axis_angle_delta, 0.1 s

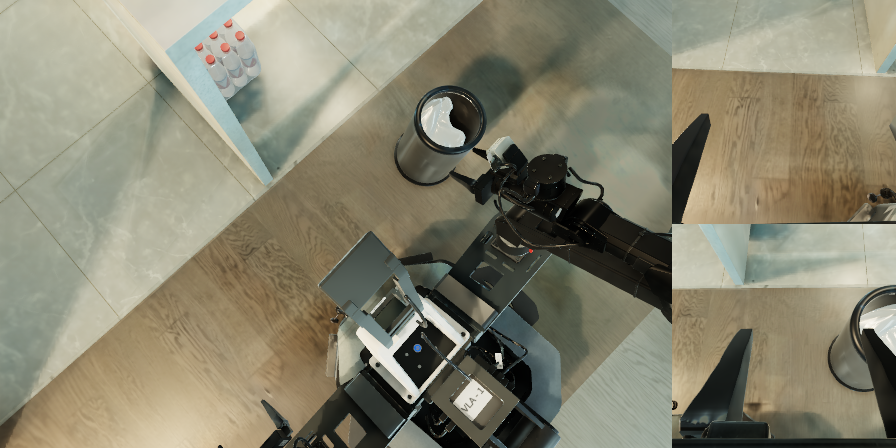R 161 -330 619, 86 2 -52, -2 -100 -7, 60. L 138 332 602, 91 -1 -42, -2 -100 -1, 101. Camera 183 26 1405, 10 -11 -99, -73 -68 0

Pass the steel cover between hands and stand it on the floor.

right position: 2.6 0.0 -0.7; rotation: -0.02 1.00 0.06 10.5; gripper: 5.5
